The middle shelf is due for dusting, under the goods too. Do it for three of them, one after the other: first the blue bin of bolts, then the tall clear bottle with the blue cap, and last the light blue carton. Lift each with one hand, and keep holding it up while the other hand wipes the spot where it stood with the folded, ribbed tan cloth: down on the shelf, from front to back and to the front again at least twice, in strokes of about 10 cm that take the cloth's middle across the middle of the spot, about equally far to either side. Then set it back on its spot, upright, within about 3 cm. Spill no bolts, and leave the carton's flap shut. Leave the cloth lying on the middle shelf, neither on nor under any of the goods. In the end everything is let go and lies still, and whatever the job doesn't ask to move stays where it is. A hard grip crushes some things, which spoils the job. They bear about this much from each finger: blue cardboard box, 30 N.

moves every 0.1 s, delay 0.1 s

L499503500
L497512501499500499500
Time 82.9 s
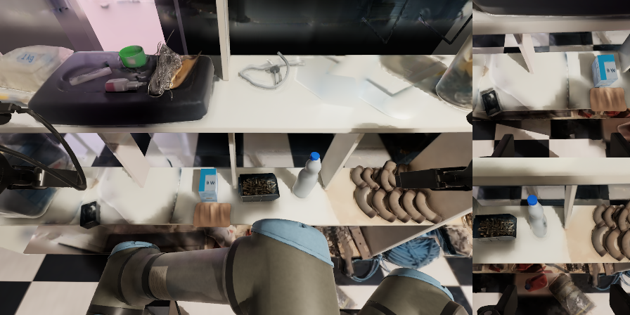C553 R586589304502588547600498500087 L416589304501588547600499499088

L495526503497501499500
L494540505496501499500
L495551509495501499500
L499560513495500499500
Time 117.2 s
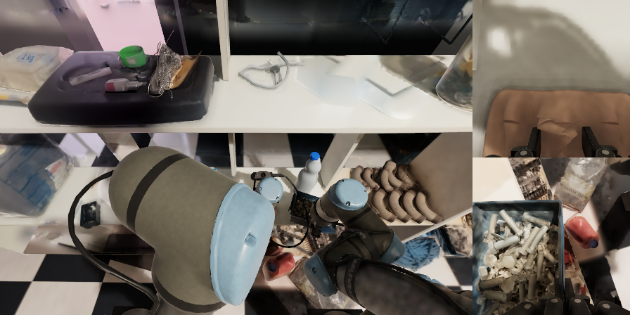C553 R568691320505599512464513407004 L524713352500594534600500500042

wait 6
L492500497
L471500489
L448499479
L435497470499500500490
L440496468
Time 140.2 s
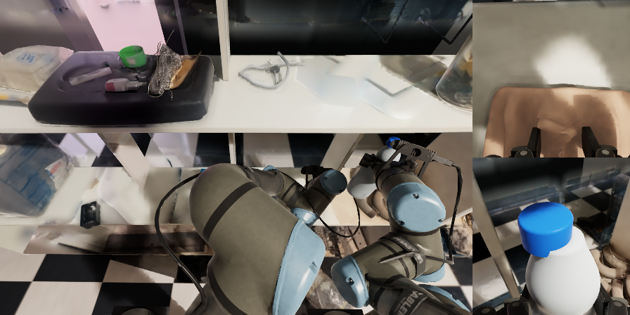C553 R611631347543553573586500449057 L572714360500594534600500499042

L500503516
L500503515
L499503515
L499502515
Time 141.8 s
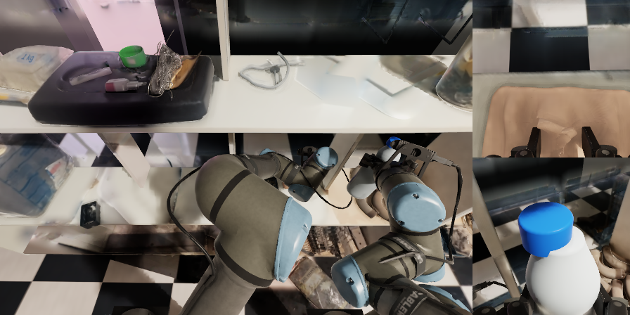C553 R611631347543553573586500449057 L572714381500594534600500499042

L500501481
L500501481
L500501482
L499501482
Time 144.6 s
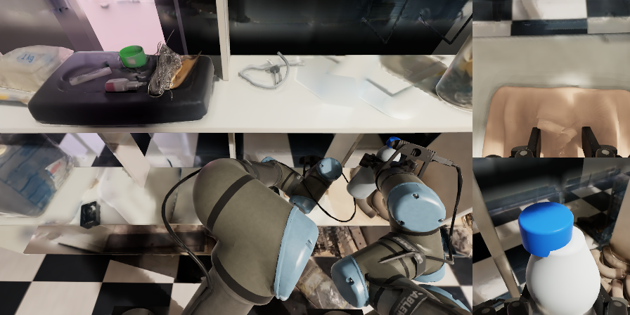C553 R611631347543553573586500449057 L572714372500594534600500499042

L500501515
L500501516
L499501516
L500501516
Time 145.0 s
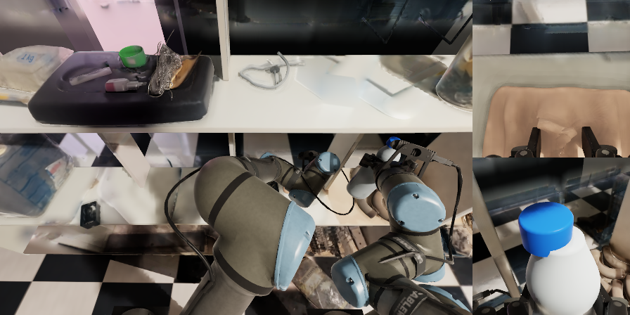C553 R611631347543553573586500449057 L572714378500594534600500499042

L500501515
L500501504
L499501492
L499501483
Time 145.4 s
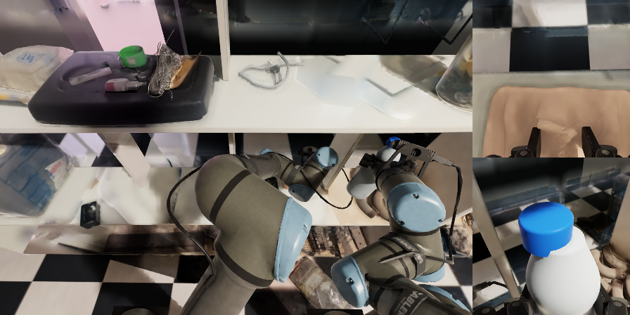C553 R611631347543553573586500449057 L572714381500594534600500499042

L500501481
L500501481
L500501482
L499501482
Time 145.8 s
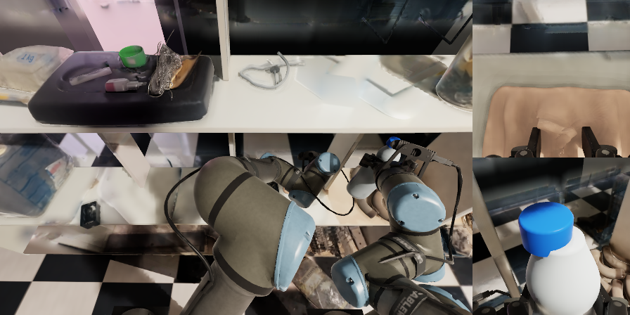C553 R611631347543553573586500449057 L572714375500594534600500499042

L499501482
L499501481
L500501481
L500501481
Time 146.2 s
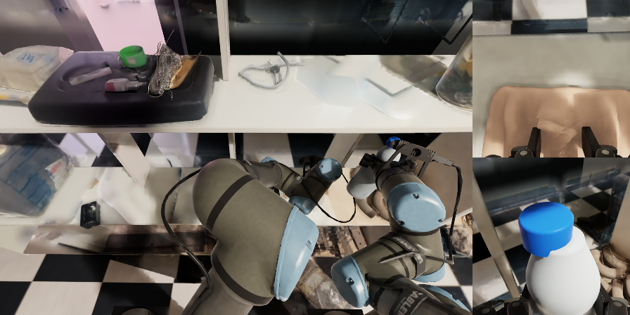C553 R611631347543553573586500449057 L572714369500594534600500499042

L500501482
L499501483
L499501485
L499501486
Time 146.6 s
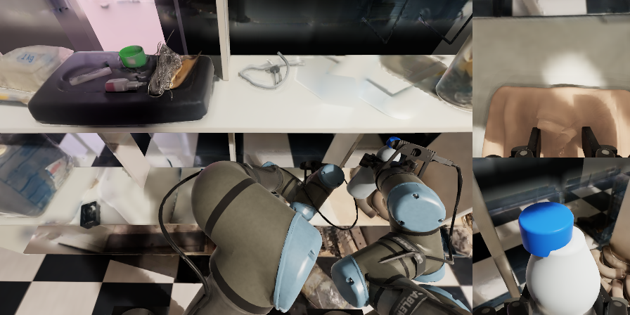C553 R611631347543553573586500449057 L572714363500594534600500499042

L500500487
L500500488
L500500489
L500500490
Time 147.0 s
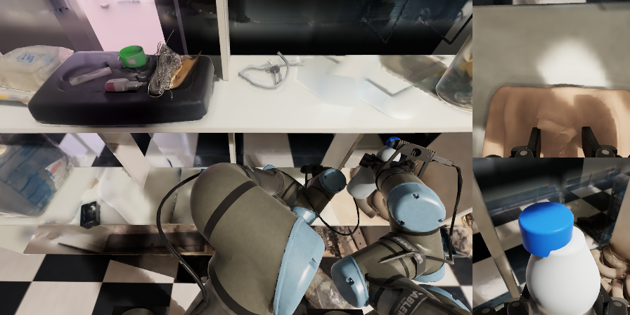C553 R611631347543553573586500449057 L572714360500594534600500499042

L500500491
L500500492
L499500493
L499500493
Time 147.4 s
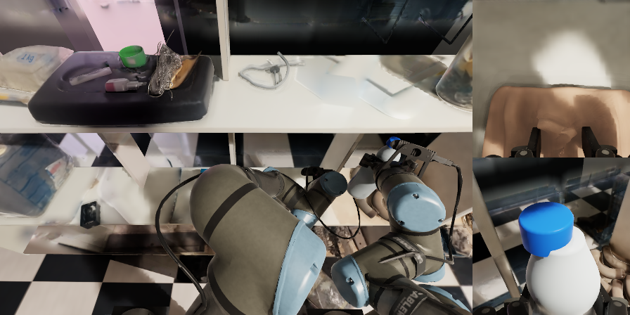C553 R611631347543553573586500449057 L572714357500594534600500499042

L499500494
L500500495
L500496491
L500492487
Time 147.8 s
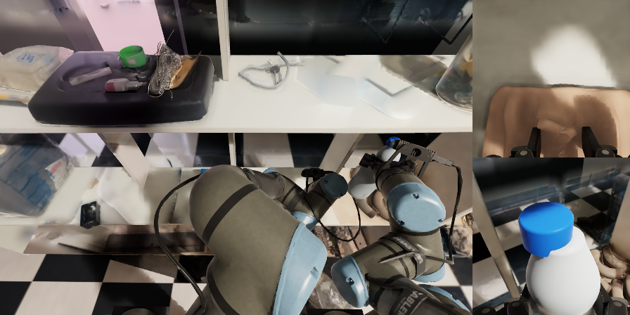C553 R611631347543553573586500449057 L572714355500594534600500499042

L500493489
L500496496
L500500500
L500501500
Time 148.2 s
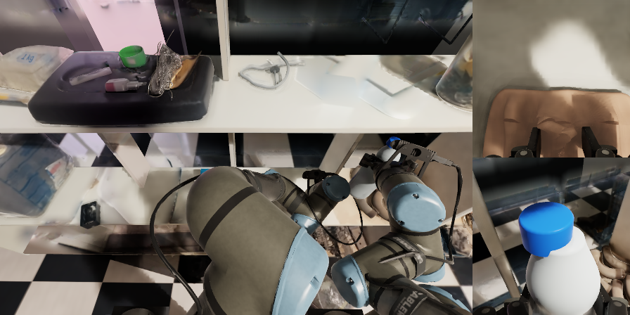C553 R611631347543553573586500449057 L572713353500594534600500499042

L500500500
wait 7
L496500489
L486499465
L476497443
L477495447
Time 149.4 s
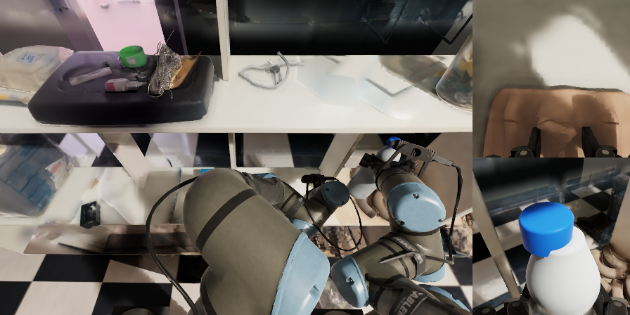C553 R611631347543553573586500449057 L568713342500594534600500499042

L487497472
L496499493
L500499500
hold
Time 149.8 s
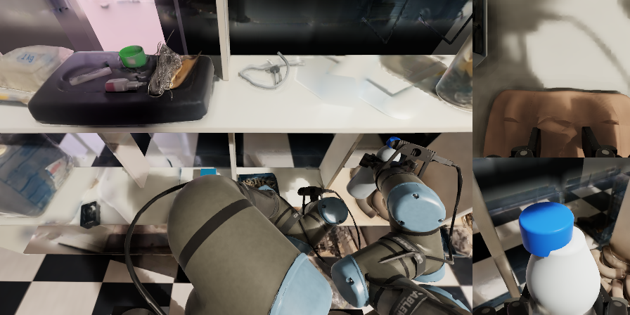C553 R611631347543553573586500449057 L565712335500594534600500499042

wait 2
L477500503497500501490
L428501506490500501490
L388500503484500500490
L398499496485499499490
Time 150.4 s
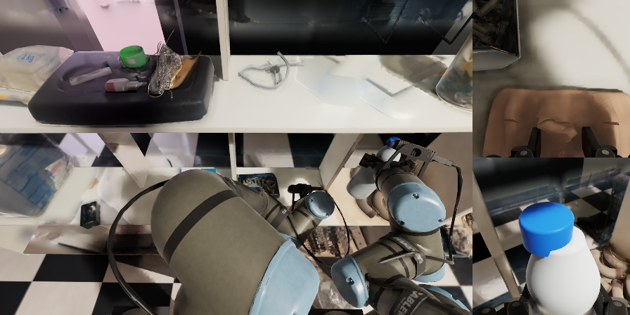C553 R611631347543553573586500449057 L543712336499597524600501499042

L448499495492500499490
L487500498
hold
hold
